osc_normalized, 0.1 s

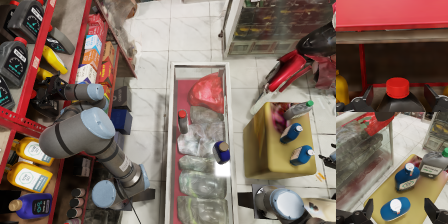R 256 -672 54, 49 41 -77, 64 -77 -1, 88. L 429 732 373, -1 100 -1, 100 1 -1, 87. Camera 20 2 1246, 34 11 -93, 5 -99 -10

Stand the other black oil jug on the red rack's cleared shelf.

[0.000, 0.000, 0.000, 0.000, 0.000, 0.000, -1.00, 0.001, -0.108, 0.073, 0.000, 0.000, 0.000, -0.99]
